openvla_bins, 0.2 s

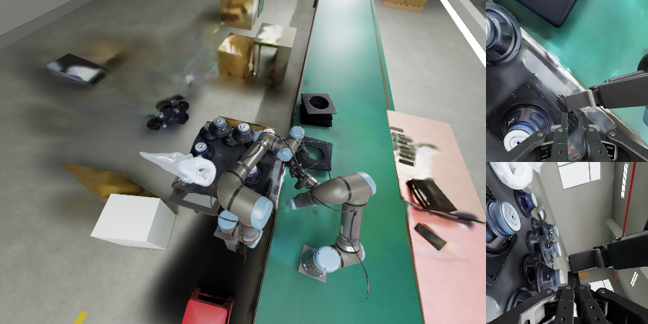R 298 13 1253, -68 -62 40, 19 -67 -72, 2. L 275 13 1235, 0 55 84, 46 74 -49, 18. Camera 1304, 1 -55 -84

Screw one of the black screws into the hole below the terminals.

128 128 128 87 91 152 1 126 127 122 128 121 117 54
